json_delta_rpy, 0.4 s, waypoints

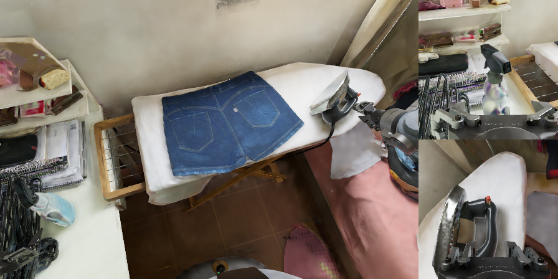R 520 -526 81, 63 -10 -77, -68 -56 -47, 42. L 309 502 140, 83 -15 -53, -18 -98 0, 103. Camera 124 44 891, 42 -7 -90, -17 -99 0

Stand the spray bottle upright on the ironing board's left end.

{"right": {"position": {"x": -0.3, "y": -0.3, "z": -0.5}, "rotation": {"roll": -0.4, "pitch": -0.2, "yaw": 0.7}, "grip": 0.40}, "left": {"position": {"x": 16.0, "y": -2.5, "z": -9.4}, "rotation": {"roll": 0.0, "pitch": 0.0, "yaw": -0.1}, "grip": 0.80}}
